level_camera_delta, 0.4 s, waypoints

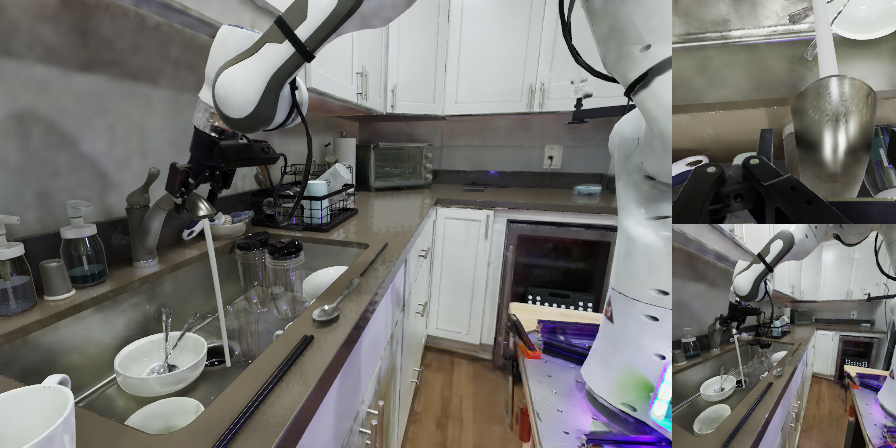R -285 127 688, -41 89 21, -46 0 -89, 76. Camera 278, 0 23 97, 100 0 0

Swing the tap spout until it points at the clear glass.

R498493500500500501501
